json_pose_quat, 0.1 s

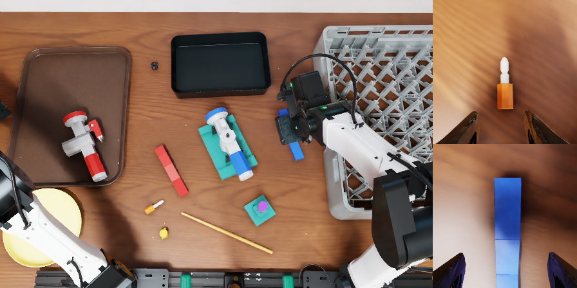R 374 -146 55, 32 8 -94, 28 -96 2, 59. L 432 645 40, 56 42 -71, 60 -80 0, 32. Camera 29 38 898, 34 1 -94, 1 -100 0
{"right": {"position": [0.374, -0.146, 0.055], "rotation": [0.016, -0.976, -0.139, -0.167], "gripper": 0.059}, "left": {"position": [0.432, 0.645, 0.040], "rotation": [0.120, -0.876, -0.294, -0.362], "gripper": 0.032}}

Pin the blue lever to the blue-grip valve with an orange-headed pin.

{"right": {"position": [0.375, -0.147, 0.035], "rotation": [0.015, -0.978, -0.140, -0.155], "gripper": 0.060}, "left": {"position": [0.438, 0.650, 0.030], "rotation": [0.126, -0.874, -0.297, -0.363]}}
